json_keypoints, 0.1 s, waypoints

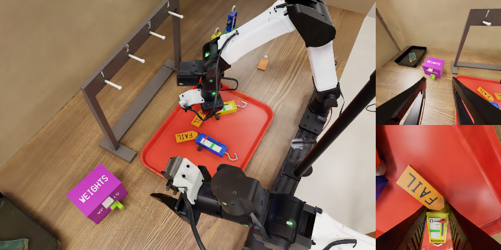R 316 -64 19, -2 1 -100, 70 -71 -2, 36. L 249 286 245, 93 15 -35, 16 -99 0, 47. Camera 110 415 794, 26 -44 -86, -86 -51 0
{"right": {"points": [317.9, -66.1, 138.6, 296.2, -44.5, 19.2, 335.7, -84.2, 18.0]}, "left": {"points": [138.0, 268.5, 286.7, 254.5, 253.3, 245.3, 243.9, 319.1, 245.0]}}

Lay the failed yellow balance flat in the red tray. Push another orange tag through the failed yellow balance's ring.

{"right": {"points": [317.3, -68.3, 132.0, 298.8, -51.2, 12.5, 330.1, -83.7, 11.5]}, "left": {"points": [137.9, 269.3, 286.8, 254.3, 252.9, 245.4, 244.1, 319.4, 245.0]}}
